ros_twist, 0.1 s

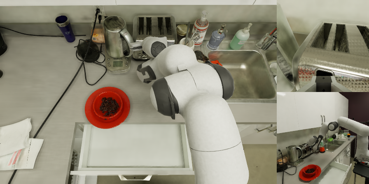R 794 176 365, 74 16 -66, 21 -98 0, 0. Camera 90 212 1141, 45 1 -89, 0 -100 -1

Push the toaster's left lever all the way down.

twist: {linear: {x: -0.034, y: 0.007, z: -0.095}, angular: {x: 0.01, y: 0.03, z: 0.01}}
gripper: {position: 0.000}
